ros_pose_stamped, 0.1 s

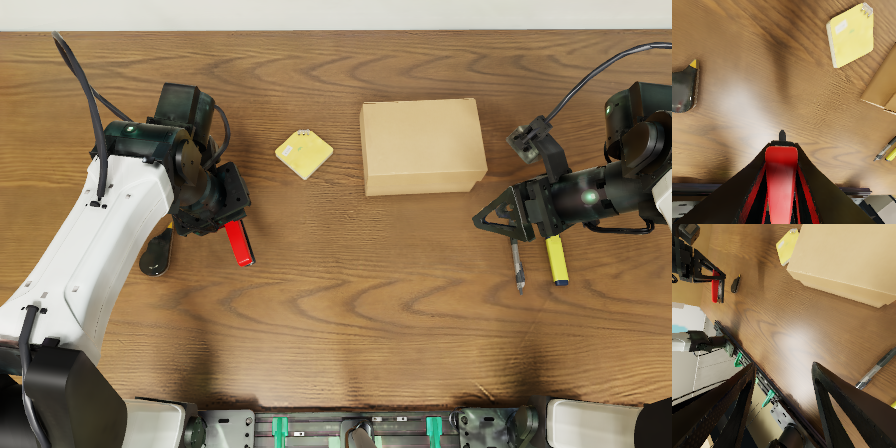R 277 -176 219, 7 65 -76, 43 -70 -57, 54. L 308 183 139, 9 -18 -98, 36 -91 20, 22. Camera 66 34 789, 33 -1 -94, -1 -100 0
right_pose: {position: {x: 0.2775, y: -0.1761, z: 0.2192}, orientation: {x: -0.916, y: -0.195, z: -0.110, w: 0.332}}
right_gripper: {position: 0.0539}
left_pose: {position: {x: 0.3079, y: 0.1832, z: 0.1390}, orientation: {x: 0.977, y: 0.190, z: 0.030, w: 0.097}}
left_gripper: {position: 0.0218}

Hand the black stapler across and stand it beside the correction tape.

right_pose: {position: {x: 0.2615, y: -0.2161, z: 0.2103}, orientation: {x: -0.941, y: -0.161, z: -0.128, w: 0.269}}
right_gripper: {position: 0.0549}
left_pose: {position: {x: 0.3144, y: 0.2146, z: 0.1195}, orientation: {x: 0.993, y: 0.101, z: -0.002, w: 0.060}}
left_gripper: {position: 0.0000}
